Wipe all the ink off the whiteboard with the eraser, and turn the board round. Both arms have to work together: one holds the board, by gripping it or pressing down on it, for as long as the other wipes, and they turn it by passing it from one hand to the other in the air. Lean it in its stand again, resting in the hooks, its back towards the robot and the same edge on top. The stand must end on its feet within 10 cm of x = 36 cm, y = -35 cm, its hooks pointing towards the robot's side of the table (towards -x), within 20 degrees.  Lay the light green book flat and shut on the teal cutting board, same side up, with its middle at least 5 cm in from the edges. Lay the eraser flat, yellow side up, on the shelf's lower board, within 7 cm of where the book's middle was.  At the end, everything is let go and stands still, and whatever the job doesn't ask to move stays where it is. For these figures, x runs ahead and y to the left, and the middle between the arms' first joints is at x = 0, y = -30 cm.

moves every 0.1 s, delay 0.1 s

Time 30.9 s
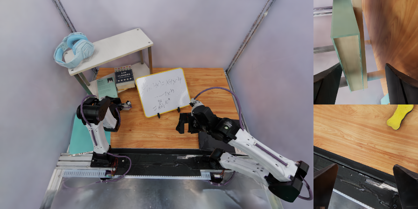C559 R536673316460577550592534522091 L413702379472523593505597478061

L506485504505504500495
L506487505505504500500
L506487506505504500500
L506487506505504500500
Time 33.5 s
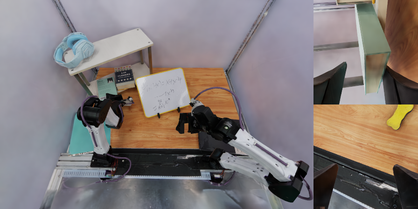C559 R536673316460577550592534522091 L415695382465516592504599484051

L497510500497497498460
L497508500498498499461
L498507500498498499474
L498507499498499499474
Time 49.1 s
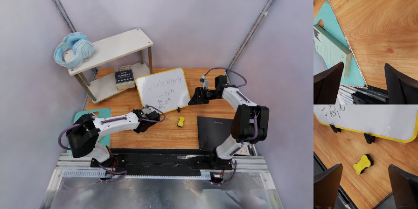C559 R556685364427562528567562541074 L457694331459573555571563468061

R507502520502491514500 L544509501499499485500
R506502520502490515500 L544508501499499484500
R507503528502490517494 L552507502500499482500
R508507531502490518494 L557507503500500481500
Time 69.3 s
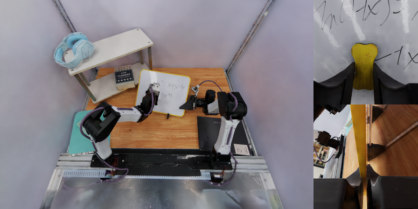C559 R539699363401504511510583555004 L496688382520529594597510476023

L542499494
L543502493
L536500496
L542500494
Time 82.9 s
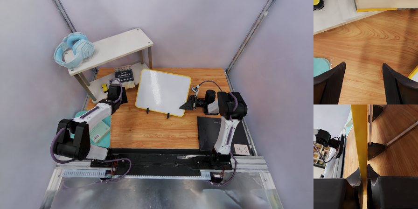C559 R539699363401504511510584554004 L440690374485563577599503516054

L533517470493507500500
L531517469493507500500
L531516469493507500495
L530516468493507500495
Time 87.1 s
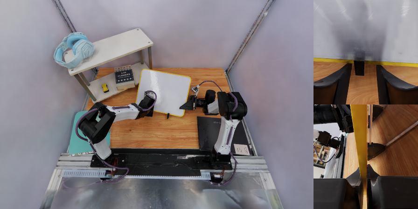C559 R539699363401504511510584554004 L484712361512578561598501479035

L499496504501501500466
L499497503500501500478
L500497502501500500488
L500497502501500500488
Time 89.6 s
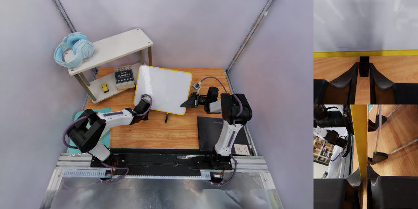C559 R539688360400502508506582557004 L479709353514577562597502476013

R500483486502497501497 L494506479499497500490
R500486488502497501497 L494506483499497500490
R500488489503497501497 L494506487499497500490
R500491490503497501497 L494506489499496500490
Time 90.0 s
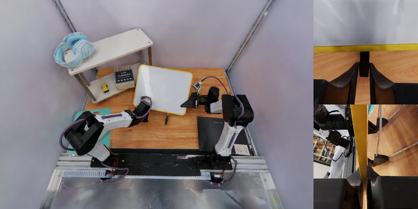C559 R539686359400502508506583556004 L479709350515577562597501475013

R500492490503497501497 L493507489499496500490
R500492490503497500497 L493507489499497500490
R500493491503497500497 L494507489499497501490
R500493492503497500497 L496505491
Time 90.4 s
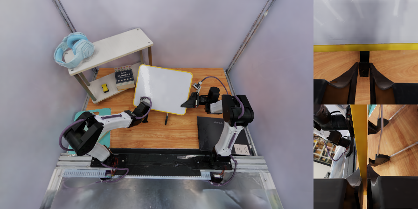C559 R539686358400502507505583556004 L478710349514577562597501477013

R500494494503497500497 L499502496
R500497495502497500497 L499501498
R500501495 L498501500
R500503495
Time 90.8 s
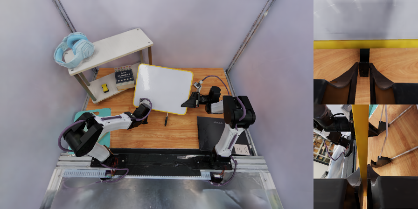C559 R539683358400501507506580560003 L477711347512578562598501479013

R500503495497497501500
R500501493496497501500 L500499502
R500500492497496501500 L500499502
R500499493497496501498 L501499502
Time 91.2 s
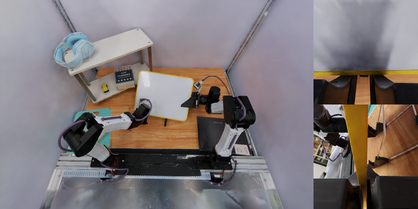C559 R539684358400502509507580560003 L477711347512578562598501479013

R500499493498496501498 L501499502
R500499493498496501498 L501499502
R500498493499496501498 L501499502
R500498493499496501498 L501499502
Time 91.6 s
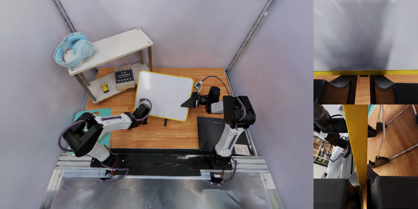C559 R539684358400502509507581558003 L477711347512578562598501479013

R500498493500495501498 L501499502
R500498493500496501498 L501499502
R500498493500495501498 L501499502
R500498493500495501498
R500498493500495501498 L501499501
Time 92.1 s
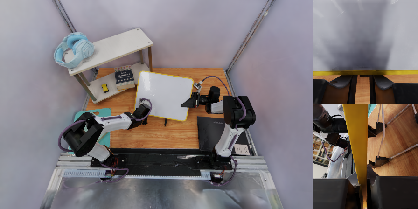C559 R539685358400502509507581558003 L477711347512578562598501479013

R500497493501495501498
R500497493501495501498
R500497493502495501498
R500496493502495501498
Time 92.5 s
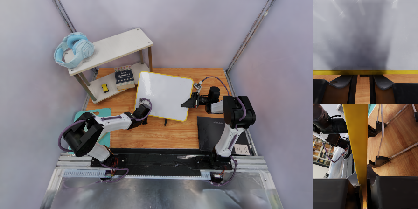C559 R539685358401503510508582556003 L477711347512578562598502479013

R500496493502495502498
R501496493502495502498
R501496493501495502498
R501496493501495502498
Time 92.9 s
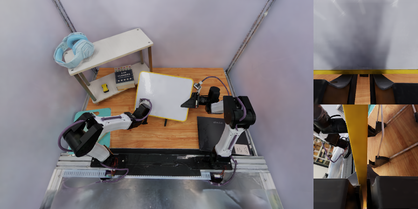C559 R539685358401503510508582557003 L477711347512578562598502478013

R501496493501495502498
R501497493501495502498
R501498492500495501498
R501500492499495501498
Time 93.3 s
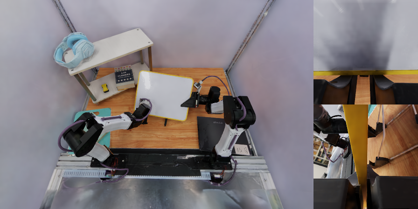C559 R539684359400502509507580559003 L477711347512577562598502478013

R501501492499495501498
R501502492499495501498
R501501492499495501498
R501501492498495501498 L500500500499500500523
R501501492498495501498 L500500500499500500523
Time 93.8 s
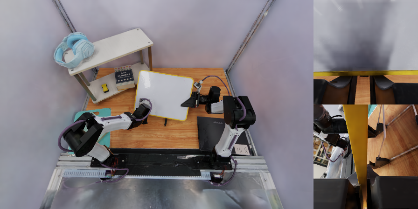C559 R539683359400502509507580559003 L477711347512577562598502478014

R501501492498495501498 L500500500499500500521
R501501491499495501498
R501500491499495501498
R501499491500495501498
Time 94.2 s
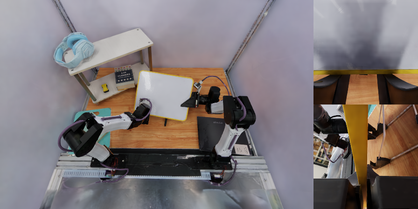C559 R539684359401502510508581558003 L478710347513577562598501478035

R501498492500495502498
R501497492500494502498 L498494491
R501497492501494502498 L496487484
R501497492501494502498 L496473475501501501500
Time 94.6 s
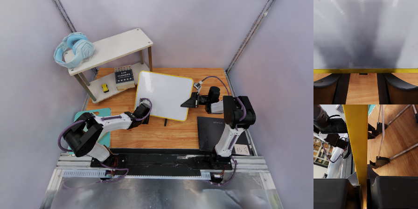C559 R539685358400503510508581558003 L478709347513577562598501478035

R501497492501495502498 L496463468502501502500
R501497494501496501498 L498458468504502505500
R501498495501497501498 L499458471505502509500
R501499495501497501498 L497466476505501511500
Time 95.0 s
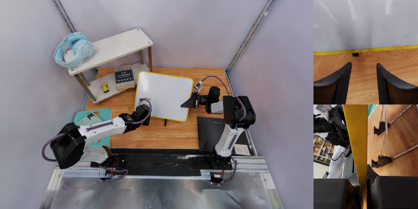C559 R539684358400502508506581558003 L482695341519572566596499473035

R501500495500497501498 L494473479505500513500
R501500495 L487489486503498511500
R500500495 L483499491501496510500
R500499495 L482505495500496507500
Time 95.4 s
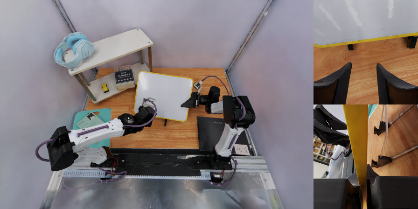C559 R539684358400502507505581558003 L485685336518569570595506469035

R500499495 L485506496499496506500
R501500495 L489505496499497504500
R500500495 L490504496499498504500
R500501495 L492504497500498503500
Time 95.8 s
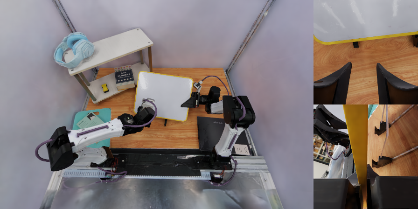C559 R539684358400501507505581559003 L482686336514570570595510472035

R500501495 L495503498
R501500495 L497502498
R500500495 L498503498
R500500496 L498503498
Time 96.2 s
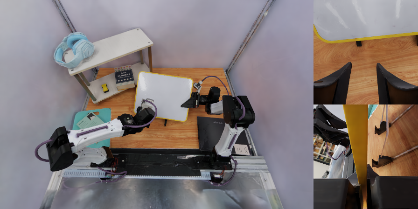C559 R539684357400501507505581558003 L481686335512569571596511473035

R500499497 L499503499
R501499497 L499503499
R500499497 L499503499
R500499497 L499503499
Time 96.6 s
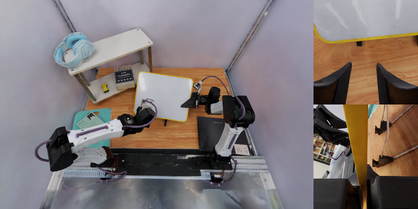C559 R539684357400501507505581558003 L481685335512569571596511473035

R500500497 L499503499
R500500497 L499503499
R500500497
R501500497
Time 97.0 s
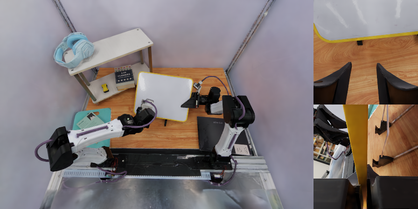C559 R539684357400501506505581558003 L481686335511570571596512473035

R500499497
R500499497
R500500497
R501500497
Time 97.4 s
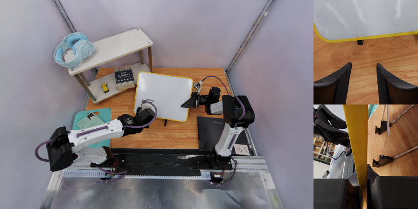C559 R539684357400501506505581558003 L481686335511570571595512473035

R500500497
R500500497
R500499498 L504486500503502501500
R500499498 L507472499506504503500
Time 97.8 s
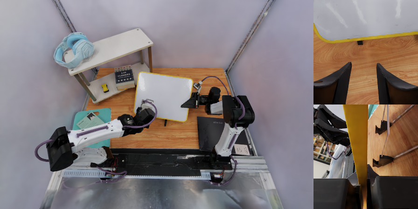C559 R539684357400501506505581558003 L481686335511570571595512473035

R500500498 L511458500509506504500
R500499498 L513445503511506505500
R501500498 L508454505510504505500
R496494491501505498498 L506457505510503507505
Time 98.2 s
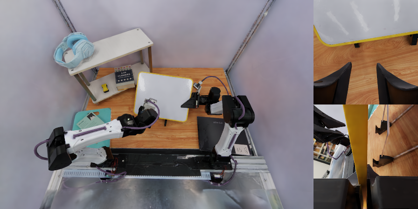C559 R539684357400501506504581558003 L485677334515565574594515468035

R492489485501510496498 L505459505510503509505
R486482481502518494498 L510453507511504510500
R482474488506525492498 L514451509512505511500
R478477502508533492498 L515456511512504512500
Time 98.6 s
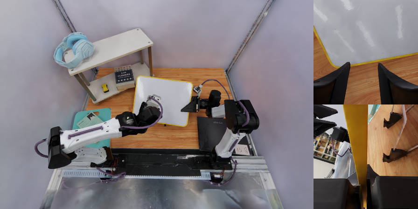C559 R537681346400502505504583556003 L489665334517558580592521466040

R479483516506541492498 L515459511512504514500
R480487527504546494498 L516460512512504513500
R481486534504549496498 L517459513512504513500
R483483538505551499498 L516458514512503513500
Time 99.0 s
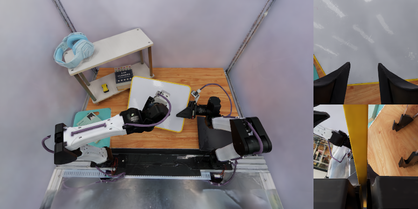C559 R526674335402506519517578560003 L496652337517549585587533464040

R486481542505552502498 L517458514512503513500
R489480545506553504498 L517457513512503513505
R492477546507555506498 L517457512512503513505
R494472546508556508498 L517455511512503513500
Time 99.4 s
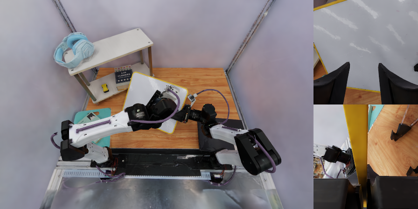C559 R518673334407507536528578556003 L502641340517542589584542465043

R496467544510558509498 L517454511512504513500
R499463543511560511498 L517455509512504513500
R501458541513562513498 L518455508512503513500
R505455538513564514498 L520456507512503513500
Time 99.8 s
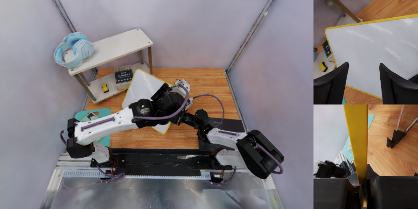C559 R510675334416510553540577549003 L509627343518532593578554467045

R509451536514566516498 L521457507512503513500
R514449532513568517498 L522460506511503513500
R519449529512571517498 L524460506512503512500
R526449527511573516498 L528462506512502511505
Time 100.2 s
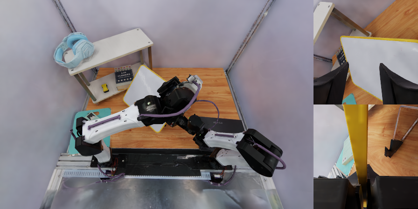C559 R506674334425508566548575545003 L515617344519525595571563469045

R532446524510575516498 L530465506512502511505
R537442523509576514498 L535466506513502511500
R542438523509578513498 L537467506513502511500
R543440521508572513498 L527475505510501508500
